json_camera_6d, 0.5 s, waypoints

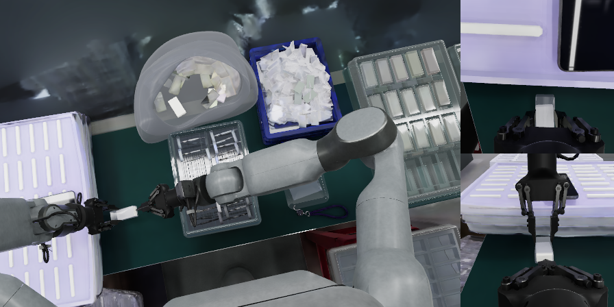R -255 156 1161, -80 29 52, -22 -96 19, 0. L -313 172 1167, 37 11 92, -21 -96 19, 31. Camera 1231, 0 -20 -98
{"right": {"position": [-0.255, 0.156, 1.161], "rotation": [-0.551, -0.039, -0.834, -0.224, -0.956, 0.192], "gripper": 0.000}, "left": {"position": [-0.313, 0.172, 1.167], "rotation": [-0.907, 0.264, 0.328, -0.209, -0.959, 0.193], "gripper": 0.031}}

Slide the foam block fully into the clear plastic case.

{"right": {"position": [-0.264, 0.159, 1.162], "rotation": [-0.549, -0.037, -0.835, -0.225, -0.955, 0.190], "gripper": 0.000}, "left": {"position": [-0.315, 0.172, 1.167], "rotation": [-0.907, 0.266, 0.326, -0.211, -0.958, 0.193], "gripper": 0.019}}
